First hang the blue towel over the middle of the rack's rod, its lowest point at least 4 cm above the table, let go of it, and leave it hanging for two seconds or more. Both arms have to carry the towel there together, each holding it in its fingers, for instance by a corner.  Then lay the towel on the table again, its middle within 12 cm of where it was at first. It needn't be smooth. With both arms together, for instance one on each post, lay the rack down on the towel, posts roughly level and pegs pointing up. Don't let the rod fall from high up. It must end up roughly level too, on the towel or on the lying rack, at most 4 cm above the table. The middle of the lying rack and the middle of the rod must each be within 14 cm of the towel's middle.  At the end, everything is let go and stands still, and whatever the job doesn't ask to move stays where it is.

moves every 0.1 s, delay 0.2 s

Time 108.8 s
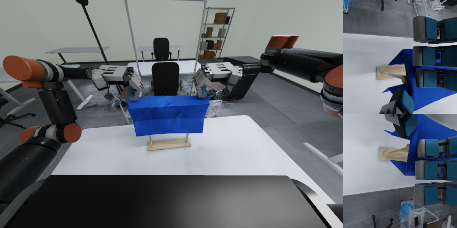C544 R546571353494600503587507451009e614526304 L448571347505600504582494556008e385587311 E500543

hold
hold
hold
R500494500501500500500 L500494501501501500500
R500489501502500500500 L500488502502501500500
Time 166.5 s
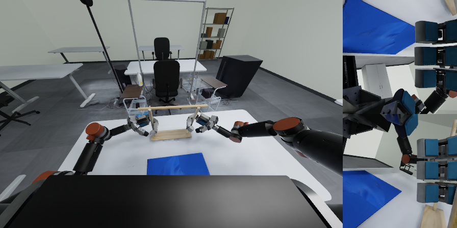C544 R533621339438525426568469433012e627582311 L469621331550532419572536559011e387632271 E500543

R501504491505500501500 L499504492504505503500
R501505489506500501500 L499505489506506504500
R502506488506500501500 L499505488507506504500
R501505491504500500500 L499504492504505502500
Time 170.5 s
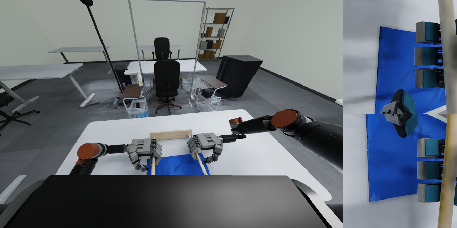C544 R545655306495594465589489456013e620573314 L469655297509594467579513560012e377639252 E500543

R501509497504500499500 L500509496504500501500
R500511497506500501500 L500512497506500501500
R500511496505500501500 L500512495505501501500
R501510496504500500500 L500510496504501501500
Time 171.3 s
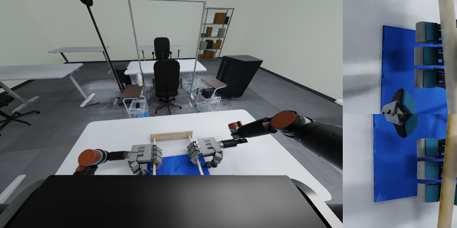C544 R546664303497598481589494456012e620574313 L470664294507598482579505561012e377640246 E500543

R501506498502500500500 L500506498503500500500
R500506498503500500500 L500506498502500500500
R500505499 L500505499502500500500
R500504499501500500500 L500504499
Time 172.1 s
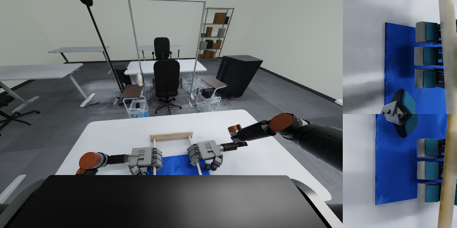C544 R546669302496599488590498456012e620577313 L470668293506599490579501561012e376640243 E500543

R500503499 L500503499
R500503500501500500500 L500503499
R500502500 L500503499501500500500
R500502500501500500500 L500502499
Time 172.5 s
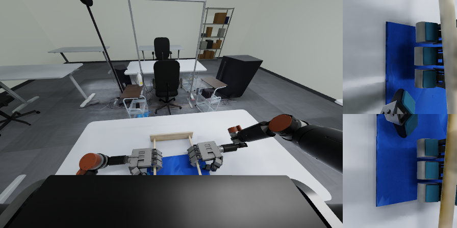C544 R546670302496599490590500456012e620579312 L470670293506599492579500561012e376640242 E500543

R500502500 L500502499501500500500
R500502499502500500500 L500502500
R500502499 L500502500501500500500
R500502499 L500503499
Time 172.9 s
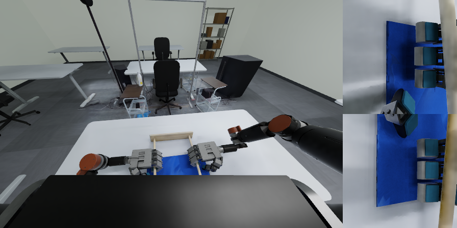C544 R546671302496600492590501456012e620579312 L470671293506600494579499561012e376640241 E500543

R500503500501500500500 L500503499501500500500
R500503500 L500502499
R500502500501500500500 L500502499501500501500
R500502500 L500502500
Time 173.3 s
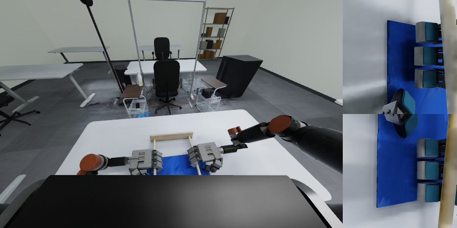C544 R546672302496600494590501456012e620580312 L470672293506600495579498561012e376640240 E500543

hold
hold
hold
hold
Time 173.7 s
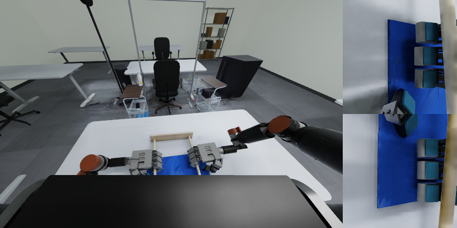C544 R546673302496600495590502456012e620580312 L470672293505600496579498561012e376640240 E500543

R500499500500500500505 L500500500500500500506
R500498500500500500505 L500500500500500500506
R500499500501500500508 L500500500500500500508
R500499500501500500506 L500499500500500500506
R500498500500500500509 L500499500500500500508
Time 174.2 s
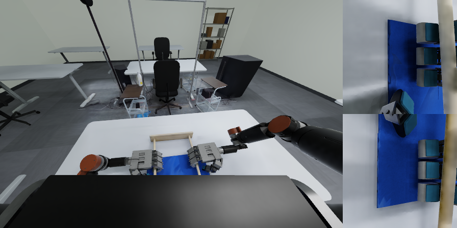C544 R546672302496600495590502456016e620580312 L470672293505600496579498561017e376640240 E500543

R500498500500500500507 L500499500500500500506
R500498500500500500509 L500498500500500500508
R500498500500500500506 L500498500500500500506
R500498500500500500509 L500498500501500500509
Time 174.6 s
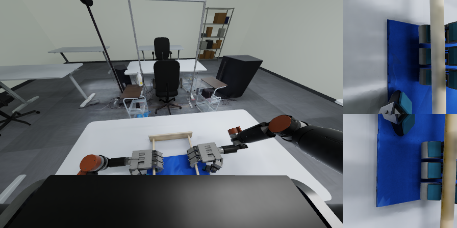C544 R546672302496600495590502456025e621579312 L470672293505600496579498561026e376640240 E500543

R500498500500500500507 L500498500500500500507
R500498500500500500509 L500498500500500500508
R500498500500500500507 L500498500500500500506
R500498499500500500509 L500498500500500500509
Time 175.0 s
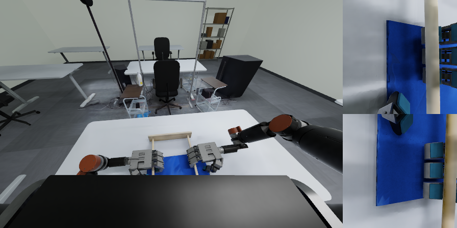C544 R546671302496600495590502456035e621579312 L470671292505600496579498561036e376640240 E500543

R500498499500500500506 L500498500500500500507
R500498500500500500509 L500498500500500500508
R500499500500500500507 L500498500500500500506
R500499500500500500510 L500499500500500500510
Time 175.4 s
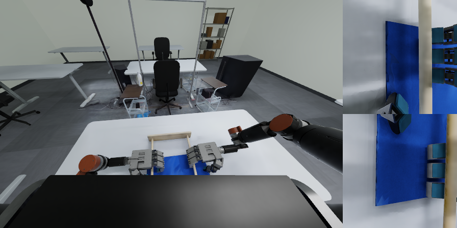C544 R546670302496600495590502456045e621578313 L470670292505600496579498561046e376640240 E500543

R500498500500500500508 L499499500500500500508
R500498500500500500511 L499498500500500500510
R500499500500500500508 L500498500500500500507
R500493500500500500518 L500493500500500500518
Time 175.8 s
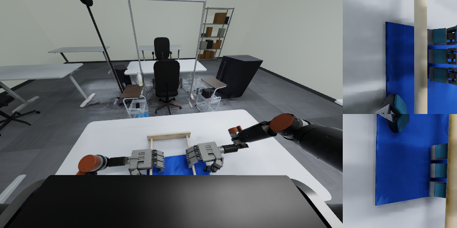C544 R546670302496600495590502456056e621577313 L470670292505600496579498561057e376640240 E500543

R500487500501500500516 L500488500500500500516
R500486501501500500508 L500486501500500500507
R501488500 L500488501
R500488501500500500509 L500488501501500500509
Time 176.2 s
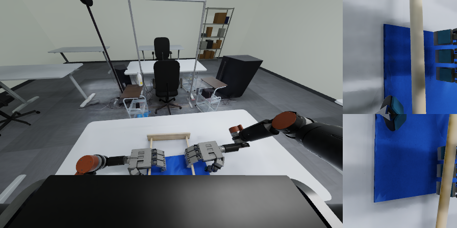C544 R546666302496600495590502456074e622574313 L470666292505600496579498561075e376640241 E500543

R500486502500500500509 L500486501501500500509
R500486502500500500505 L499486502
R500486502 L499486503
R500486502 L500486502
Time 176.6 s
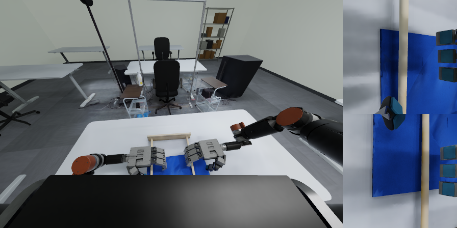C544 R546661302495600495590502456081e623569313 L470661293505600497579498561083e376640242 E500543

R500486502 L500486502
R500488502 L500488502
R500488503 L500489504e507500503
R501487505 L500488505e509500504
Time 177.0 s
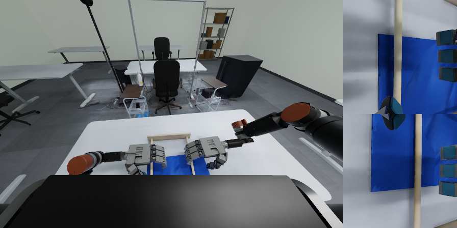C544 R546655303495600495590502456081e624564314 L470655294505600497579498561083e376640244 E500543

R501487506 L500486505
R500487505 L500486506
R500487505 L500487506
R500487506 L500487506
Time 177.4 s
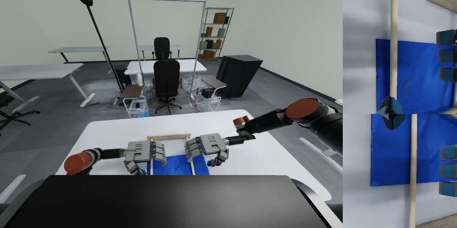C544 R546650305496600495590502456081e624559313 L470650295505600497579498561083e378640246 E500543

R500488505 L500488505
R500488505 L500488505
R500487505 L500487505
R499486506 L500487506e510499507
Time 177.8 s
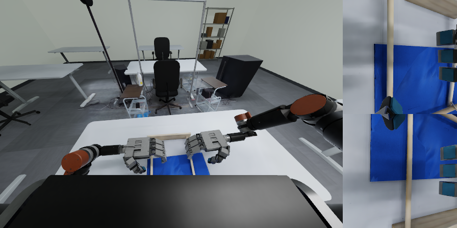C544 R546645307496600495590502456081e625554313 L470645298505600497579498561083e380639250 E500543

R500487506 L500487506e511499507
R500487505 L500486506
R500492503 L500492503
R500498501 L500498501
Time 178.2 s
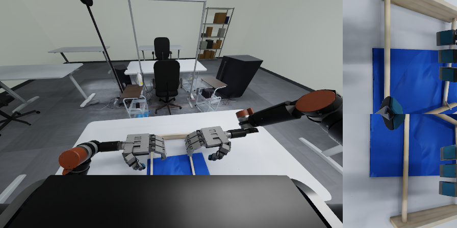C544 R546639309496600495590502456081e625550312 L470639300505600497579498561083e382639253 E500543

hold
hold
hold
hold
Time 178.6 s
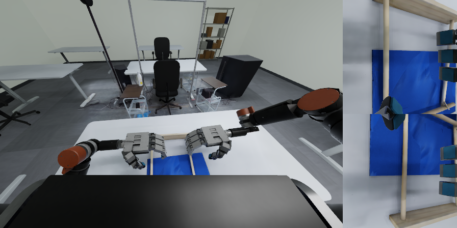C544 R546638310496600495590502456081e625549312 L470638301505600497579498561083e383638255 E500543

hold
hold
hold
hold
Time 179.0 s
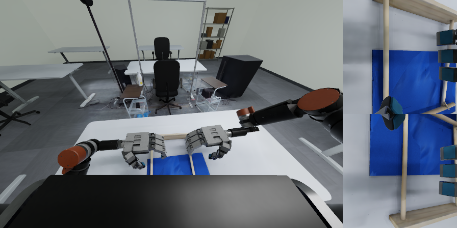C544 R546638310496600495590502456081e625549312 L470638301505600497579498561083e383638255 E500543

hold
hold
hold
hold
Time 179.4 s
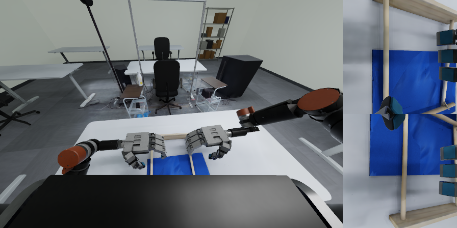C544 R546638310496600495590502456081e625549312 L470638301505600497579498561083e383638255 E500543

done
